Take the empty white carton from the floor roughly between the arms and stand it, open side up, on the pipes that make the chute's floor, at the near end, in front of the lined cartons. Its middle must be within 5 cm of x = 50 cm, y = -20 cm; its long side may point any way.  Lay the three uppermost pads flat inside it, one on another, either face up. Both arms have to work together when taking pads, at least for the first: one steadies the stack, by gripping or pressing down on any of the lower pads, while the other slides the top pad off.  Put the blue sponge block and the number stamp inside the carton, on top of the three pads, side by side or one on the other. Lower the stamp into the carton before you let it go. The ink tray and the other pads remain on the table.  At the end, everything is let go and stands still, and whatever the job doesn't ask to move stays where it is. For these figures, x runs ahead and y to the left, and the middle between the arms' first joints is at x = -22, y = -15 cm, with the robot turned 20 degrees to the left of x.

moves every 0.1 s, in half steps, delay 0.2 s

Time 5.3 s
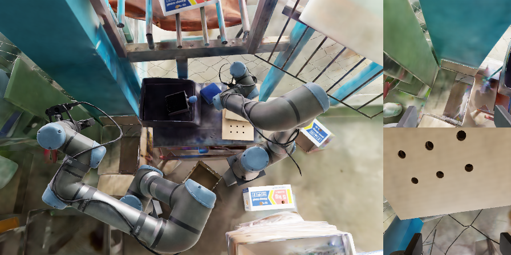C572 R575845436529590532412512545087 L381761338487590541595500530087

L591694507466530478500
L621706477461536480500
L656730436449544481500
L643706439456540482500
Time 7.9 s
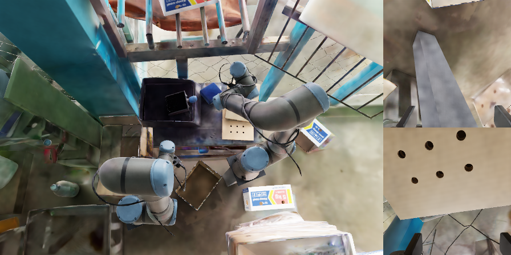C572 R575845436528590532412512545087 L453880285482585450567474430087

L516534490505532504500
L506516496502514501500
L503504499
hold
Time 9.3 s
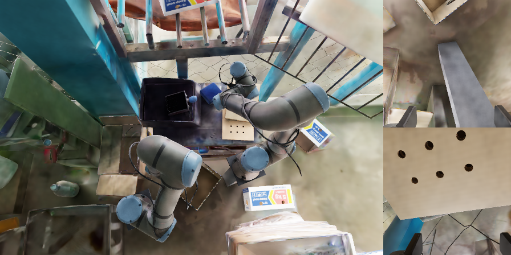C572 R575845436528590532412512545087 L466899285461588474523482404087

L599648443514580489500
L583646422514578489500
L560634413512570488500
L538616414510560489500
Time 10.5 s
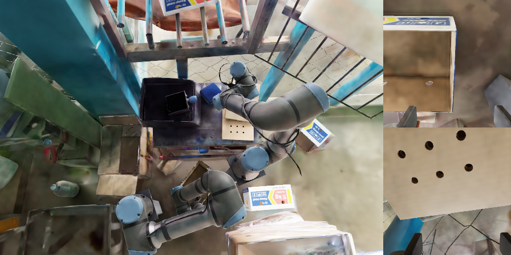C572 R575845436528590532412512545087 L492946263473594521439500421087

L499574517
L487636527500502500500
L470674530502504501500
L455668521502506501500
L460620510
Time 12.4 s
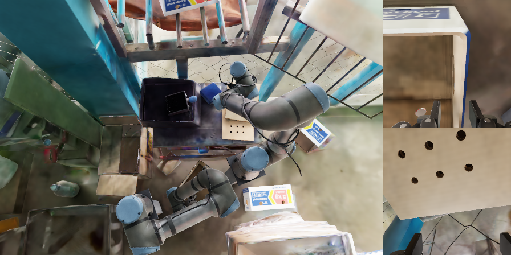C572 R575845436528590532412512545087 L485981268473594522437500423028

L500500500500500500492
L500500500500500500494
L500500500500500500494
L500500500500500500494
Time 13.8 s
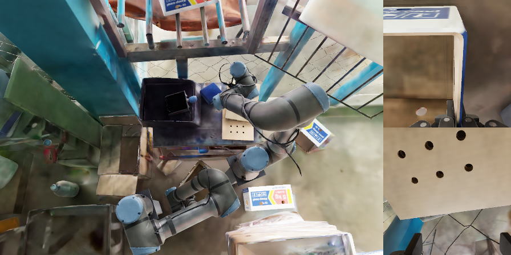C572 R575845436528590532412512545087 L484977268475594523437502423005

hold
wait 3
L503498499500496500494
L508498493498488499494
L515498483499476497494
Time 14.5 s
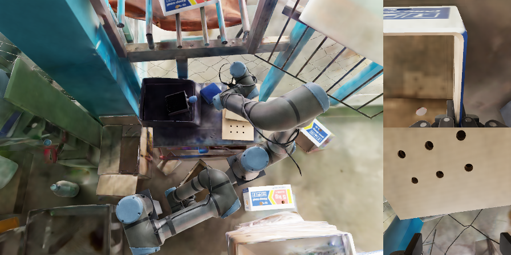C572 R575845436528590532412512545087 L485975268475594524437503422005

L520496472497466497494
L525492465497456497494
L529488461496450498494
L528484458498446499494
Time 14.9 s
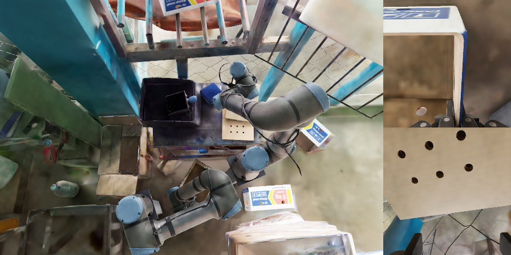C572 R575845436528590532412512545087 L487974265473594519450503413005

L526482457500448500494
L523482460501450503494
L518482462502456505494
L513484471501464503494
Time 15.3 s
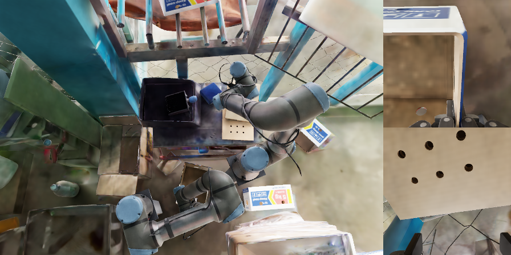C572 R575845436528590532412512545087 L492971257469595508481502402005

L511488481502478501494
L504496491500490500494
hold
hold
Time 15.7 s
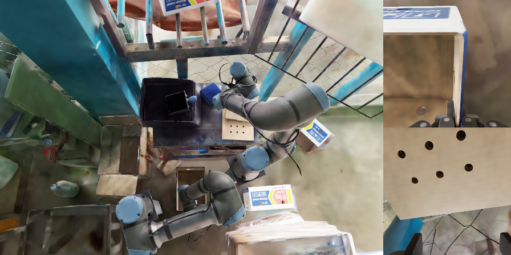C572 R575845436528590532412512545087 L494968252466594503501503400005

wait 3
L498472499500502500494
L496442498
L495402496500504500494
L495386496500506500494
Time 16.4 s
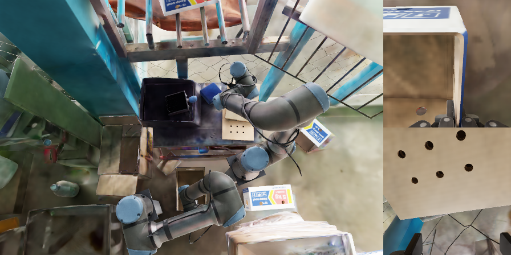C572 R575845436528590532412512545087 L494966252466594502501503400005

L494372495500508500494
L494370495500506500494
L494368495500506500494
L494368495
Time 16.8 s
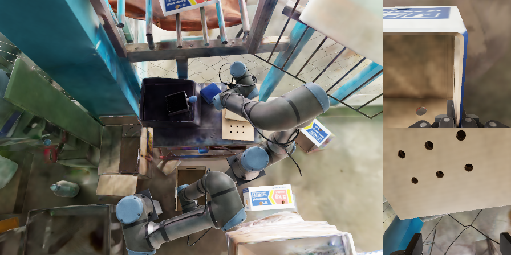C572 R575845436528590532412512545087 L493945251466594503498503400005

L494368495500506500494
L494368495500506500494
L494368495500508500494
L494368495500506500494
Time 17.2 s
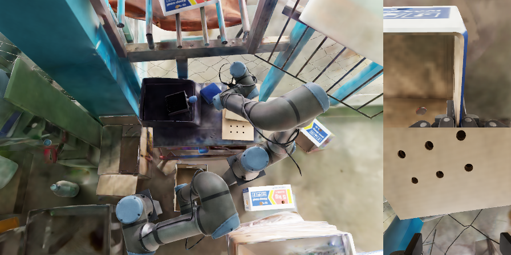C572 R575845436528590532412512545087 L492922250466594504495502400005

L492368494500506500494
L491370496503508499494
L488370497503510499494
L487370499503512499494
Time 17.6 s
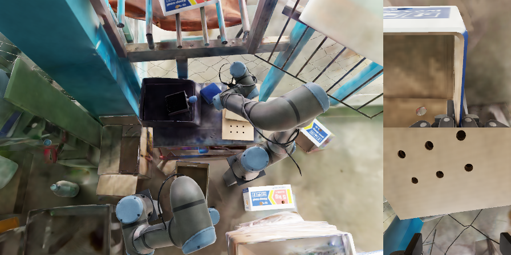C572 R575845436528590532412512545087 L490898249466594505491502400005

L485368500501512498494
L485370500501514498494
L482370501501514498494
L484370501503516499494
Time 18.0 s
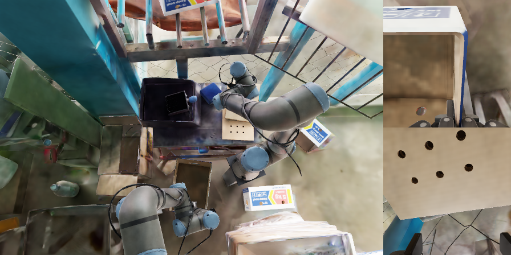C572 R575845436528590532412512545087 L488874249467594508484503401005

L484370501503516499494
L486370502503516499494
L484370501501516498494
L483370503501516498494
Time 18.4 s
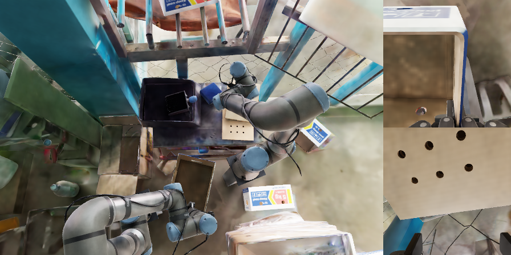C572 R575845436528590532412512545087 L485850249468594512475504403005

L481374513503516499494
L480378524503516499494
L475384544503518499494
L473388558503520499494
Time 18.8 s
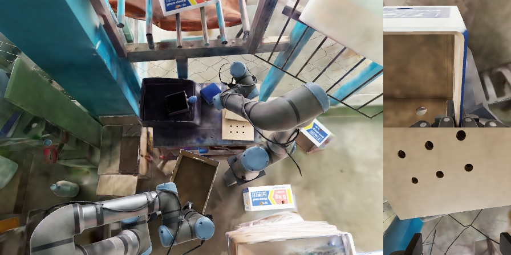C572 R575845436528590532412512545087 L481827250470594516465505406005

L470394570503522499494
L469394572503522499494
L468396573503522499494
L467394575504522500494
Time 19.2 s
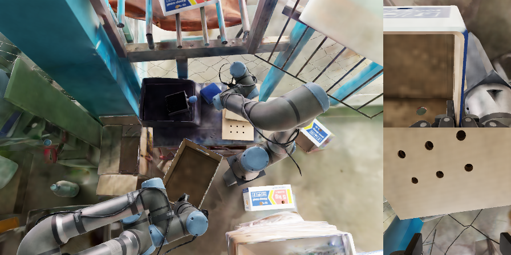C572 R575845436528590532412512545087 L476807260473594521453506412005

L467396575504522500494
L467396575504520500494
L468396573503520499494
L466394573503522499494
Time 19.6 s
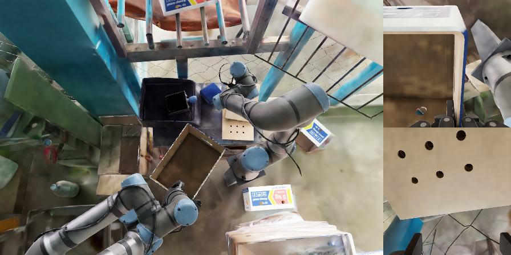C572 R575845436528590532412512545087 L470788274476593527442508419005

L466394573503522499494
L466396573504522500494
L468396573504520500494
L468396573504522500494
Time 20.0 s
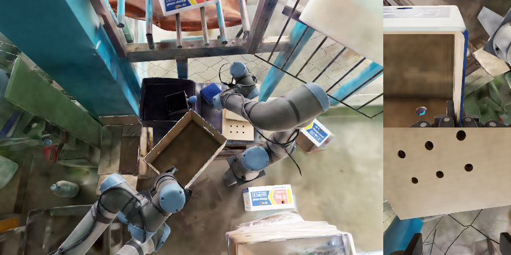C572 R575845436528590532412512545087 L464769287480593531431509428005

L468396573503522499494
L468396573502522501494
L469398572502520501494
L470400570502520501494
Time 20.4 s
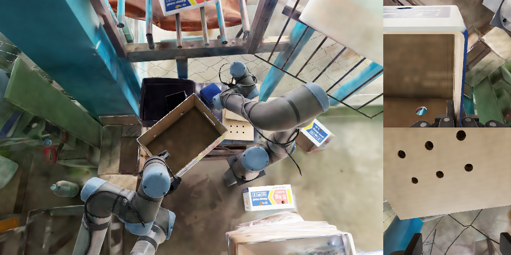C572 R575845436528590532412512545087 L458750301485592535422511438005

L474414561503518499494
L478428552503516499494
L489460528502508501494
L495484511
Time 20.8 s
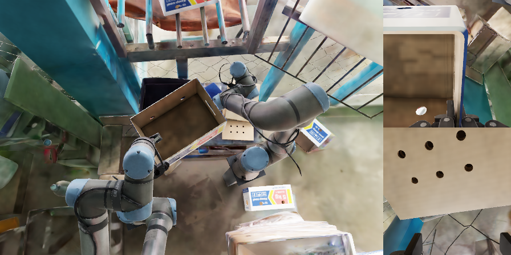C572 R575845436528590532412512545087 L453733313489592538415511448005

hold
hold
hold
hold
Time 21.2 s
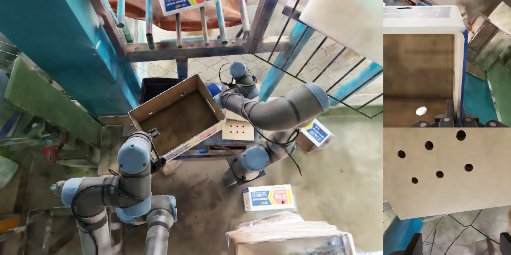C572 R575845436528590532412512545087 L452729315490592539414511450005

L499496506
L501484522
L502468547498502499494
L505452575498504499494
L507444603497506501494
L509440628497506501494
L512440651497506503494
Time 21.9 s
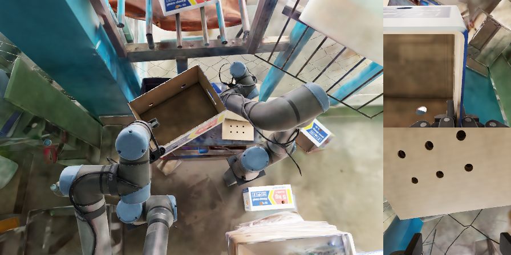C572 R575845436528590532412512545087 L453723325491592538413511452005

L515446672497506503494
L520458690497506503494
L525476703497508503494
L529494712497508503494
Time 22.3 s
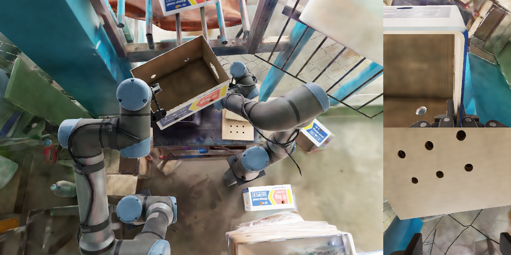C572 R575845436528590532412512545087 L455713353491593537411509455005

L535514715497508503494
L537532711497506503494
L541552702497508503494
L542566689497508503494
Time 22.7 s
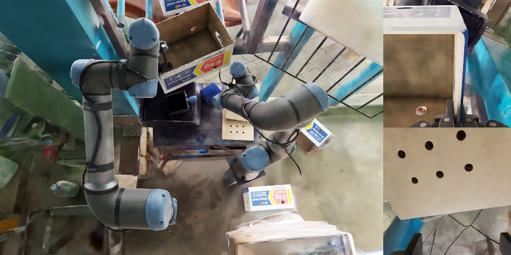C572 R575845436528590532412512545087 L460712391491593535409507459005

L542576671498506504494
L538580650498504504494
L534578626499504502494
L529570599497504501494
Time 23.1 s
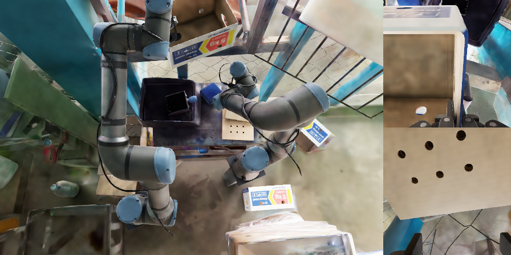C572 R575845436528590532412512545087 L468724425491594534407504463005

L524554573
L516536542
L507516519
L503506503
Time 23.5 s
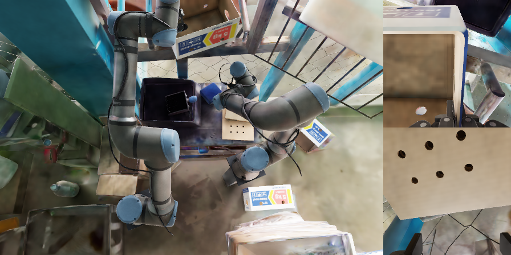C572 R575845436528590532412512545087 L472736442491594533407503464005

hold
hold
hold
hold
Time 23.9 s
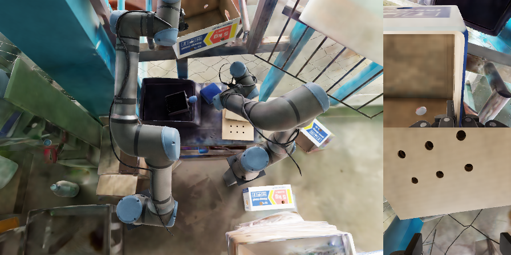C572 R575845436528590532412512545087 L473738444491594533407503464005

L496512505
L489542515
L483556517
L489538510
L495510502
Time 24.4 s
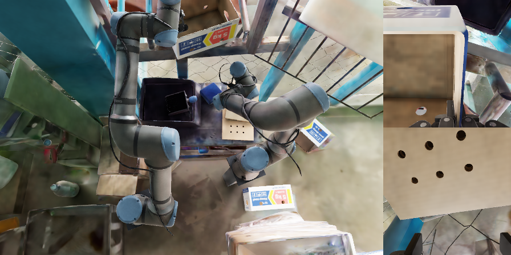C572 R575845436528590532412512545087 L472742445490594533407503464005

hold
hold
hold
L500498500500502500514
hold
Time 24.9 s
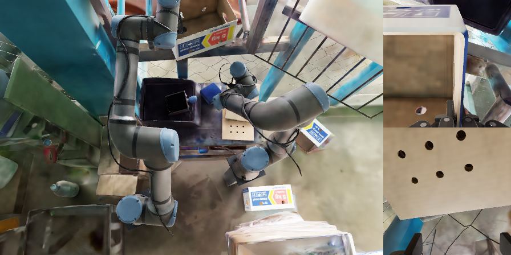C572 R575845436528590532412512545087 L471745446490594533407503464005

hold
L498500499500500500496
L498500499500500500491
L500500500500500500491
